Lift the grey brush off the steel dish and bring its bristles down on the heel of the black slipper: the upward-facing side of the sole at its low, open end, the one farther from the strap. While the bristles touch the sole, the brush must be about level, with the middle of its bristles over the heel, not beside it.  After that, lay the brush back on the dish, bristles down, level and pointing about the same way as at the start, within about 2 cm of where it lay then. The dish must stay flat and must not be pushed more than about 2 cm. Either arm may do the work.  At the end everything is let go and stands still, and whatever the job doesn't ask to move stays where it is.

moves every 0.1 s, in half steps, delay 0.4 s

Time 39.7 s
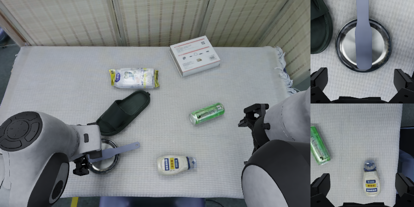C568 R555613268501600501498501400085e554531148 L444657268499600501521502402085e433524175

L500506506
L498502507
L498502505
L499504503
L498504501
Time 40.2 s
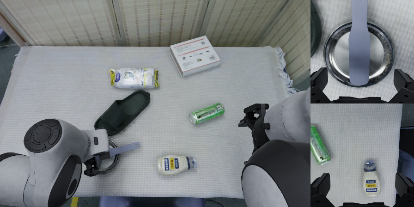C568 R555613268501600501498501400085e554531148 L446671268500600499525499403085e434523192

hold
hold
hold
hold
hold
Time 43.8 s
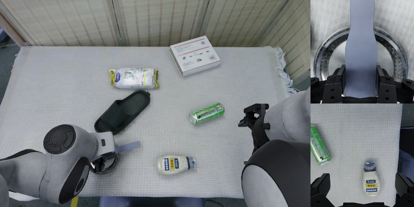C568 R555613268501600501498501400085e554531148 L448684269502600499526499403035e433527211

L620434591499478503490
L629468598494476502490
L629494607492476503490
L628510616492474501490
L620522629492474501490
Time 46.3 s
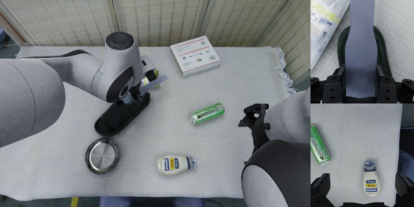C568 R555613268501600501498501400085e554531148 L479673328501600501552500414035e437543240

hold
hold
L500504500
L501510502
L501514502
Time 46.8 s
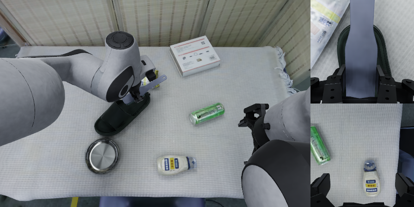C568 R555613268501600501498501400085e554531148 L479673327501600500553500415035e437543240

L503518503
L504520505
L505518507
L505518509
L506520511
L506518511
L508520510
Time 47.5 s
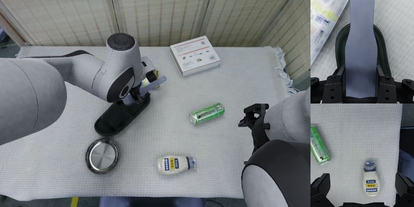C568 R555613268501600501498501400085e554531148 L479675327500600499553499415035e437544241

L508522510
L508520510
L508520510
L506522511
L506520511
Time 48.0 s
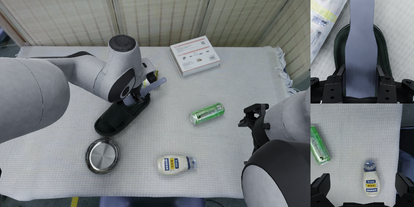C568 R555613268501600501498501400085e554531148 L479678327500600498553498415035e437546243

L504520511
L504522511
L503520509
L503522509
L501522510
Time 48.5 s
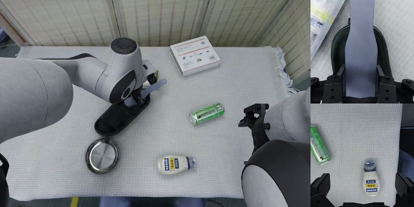C568 R555613268501600501498501400085e554531148 L480681327500600497553497415035e437547245

L501520510
L502518512506500500490
L501518510506500500490
L501518510
L501520510
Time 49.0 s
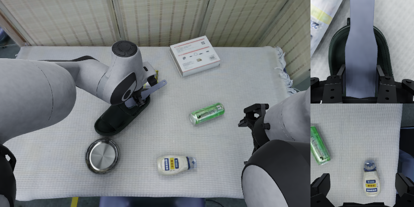C568 R555613268501600501498501400085e554531148 L480683327500600497553497415035e437549246

L501520510
L501522510
L501524510
L501528510
L500500500500500500490
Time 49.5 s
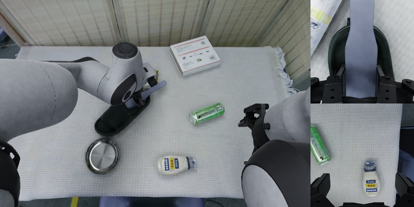C568 R555613268501600501498501400085e554531148 L480685327500600497553498415035e438550247

hold
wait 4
L501482496
L501460496
L515420484
L528382471
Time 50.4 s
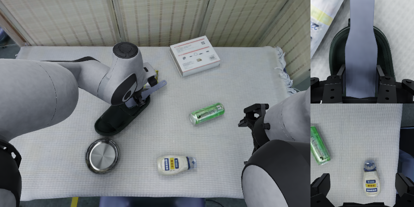C568 R555613268501600501498501400085e554531148 L480685328500600498553498415035e438549247

L559366441502508499490
L580366410503514501490
L547392369503518501490
L502420338501520502490
L431450331501520502490
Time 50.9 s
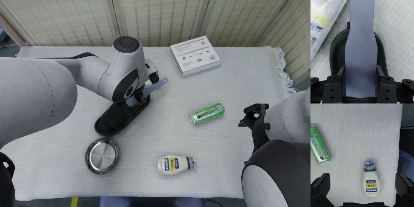C568 R555613268501600501498501400085e554531148 L483677327500600497554497416035e439546243

L380466337503522501490
L349478350506522500490
L335484359511522500490
L336492363511522500490
L340498366513522502490
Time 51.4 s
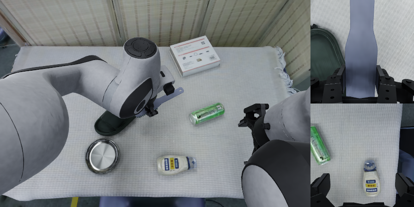C568 R555613268501600501498501400085e554531148 L491661306500600495545496411035e440533224

L349524374513522502490
L358548383513520502490
L388582406511514500490
L418608430509508501490
L452602460506506500490
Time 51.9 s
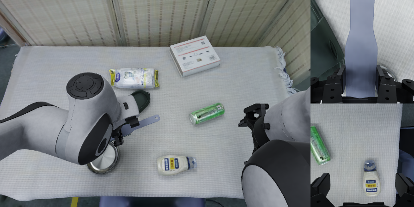C568 R555613268501600501498501400085e554531148 L465661283501600495533495406035e436524202

L474592482504506501490
L489562498504504499490
L496536506
L498516507
L498504511
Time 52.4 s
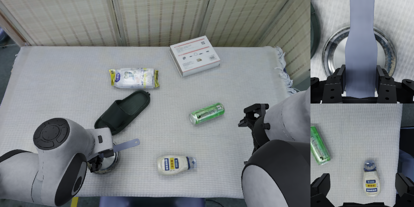C568 R555613268501600501498501400085e554531148 L448676268500600498527498404035e435524199

L496500512
L495500510
L496502508
L497502503
hold
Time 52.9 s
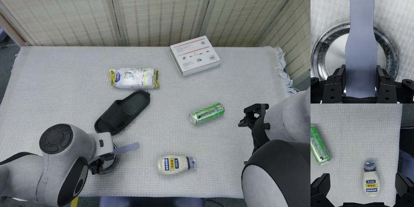C568 R555613268501600501498501400085e554531148 L447682267501600498526498404035e434525207

L501502497
L503502497
L503500497
hold
hold
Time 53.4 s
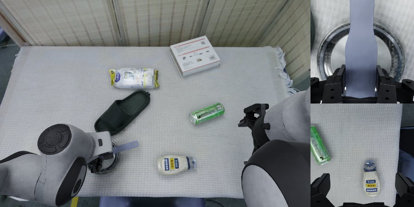C568 R555613268501600501498501400085e554531148 L446682268501600500526500404035e433526208

hold
hold
L497512499
L499526498
L499536498
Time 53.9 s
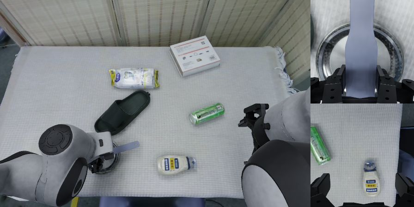C568 R555613268501600501498501400085e554531148 L447682268501600500526500403035e433526208

L497542497
L496534499
L498522501
L502512506
L501506504
L499506504
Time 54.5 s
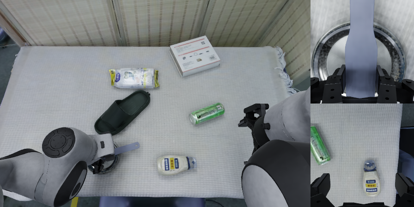C568 R555613268501600501498501400085e554531148 L447686267500600500526500403035e432527213

L499506504
L499506503498502501527
L499504503498502501527
L500502500498502501527
L500500500498502501519
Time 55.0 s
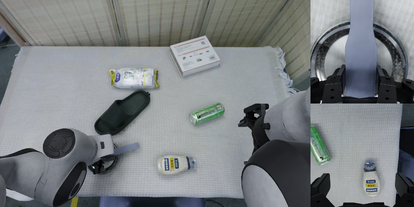C568 R555613268501600501498501400085e554531148 L447687268501600500526500404035e432528216

L501480502498502501510
L499464503
L498428501
L496396499
L490372497501502504523
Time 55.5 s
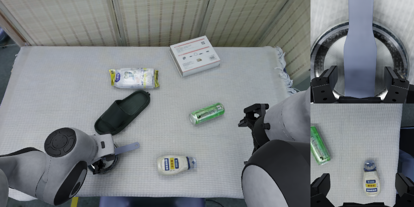C568 R555613268501600501498501400085e554531148 L447688268501600500526500403061e432528216

L490358495503504503523
L490376489503504503519
L495396485503504501510
L497432480
L499460479
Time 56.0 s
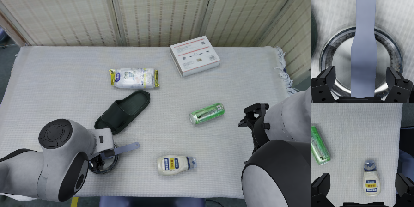C568 R555613268501600501498501400085e554531148 L448680269501600498527498404066e434525207

L498480477
L498490477
L498492477
L499492479
L498490484
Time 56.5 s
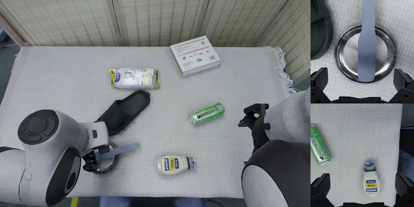C568 R555613268501600501498501400085e554531148 L447664271499600500527500404084e435523186

L498490488
L500492494
L501496497
hold
hold
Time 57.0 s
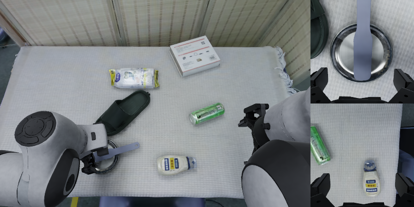C568 R555613268501600501498501400085e554531148 L447664269500600499526499403084e436523184

hold
hold
hold
hold
hold
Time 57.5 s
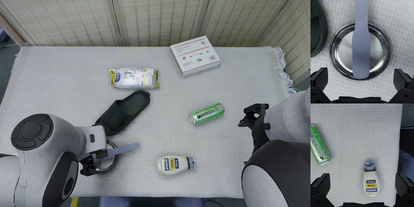C568 R555613268501600501498501400085e554531148 L446662268500600500525499403084e436523181

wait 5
L499500504
L499498504
L500498506
L499498504
hold
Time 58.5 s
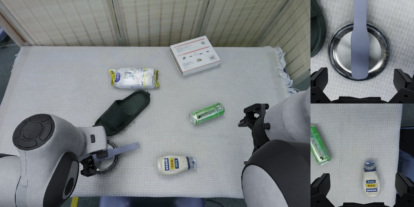C568 R555613268501600501498501400085e554531148 L447663267500600499525499403084e436523182

hold
hold
hold
hold
hold
hold
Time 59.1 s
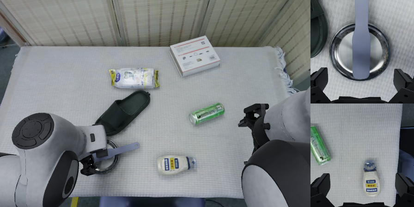C568 R555613268501600501498501400085e554531148 L447663268500600499525499403084e436523182

hold
hold
hold
hold
hold
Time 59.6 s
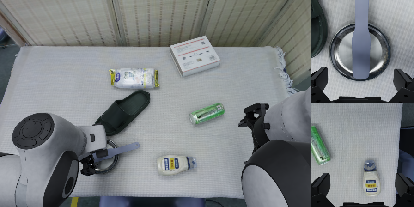C568 R555613268501600501498501400085e554531148 L447663268500600499526499403084e436523182

done
